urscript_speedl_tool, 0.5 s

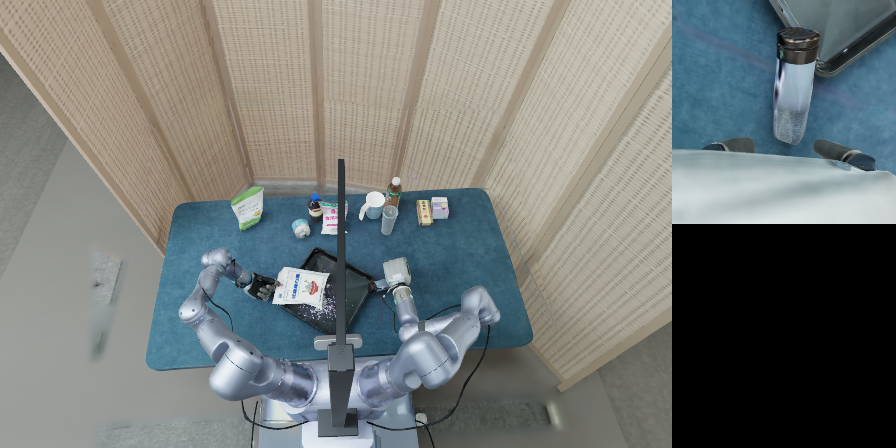R 213 1253 579, 2 100 10, -39 -8 92, 52, tips -21 91 116, -43 137 132, -35 75 73, -49 70 65, -64 71 56. L -199 1303 576, 98 14 16, -18 94 28, 1, tips 3 101 99, 31 115 139, 37 66 97, 46 70 74, 63 69 66. Camera 1351, 0 84 54, 100 0 0

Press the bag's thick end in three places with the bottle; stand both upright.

speedl(in_tool([0.023, 0.013, 0.016, 0.04, -0.09, -0.02]), a=5) # right
rq_move(103) # right
set_thumb([0.000, 0.000, 0.000]) # right
set_index([0.000, 0.000, 0.000]) # right
set_middle([0.000, 0.000, 0.000]) # right
set_ring([0.000, 0.000, 0.000]) # right
set_little([0.000, 0.000, 0.000]) # right
speedl(in_tool([0.000, 0.000, 0.000, 0.00, 0.00, 0.00]), a=5) # left
rq_move(255) # left
set_thumb([-0.001, 0.000, -0.002]) # left
set_index([0.000, 0.000, 0.000]) # left
set_middle([0.000, 0.000, 0.000]) # left
set_ring([0.000, 0.000, 0.000]) # left
set_little([0.000, 0.000, 0.000]) # left
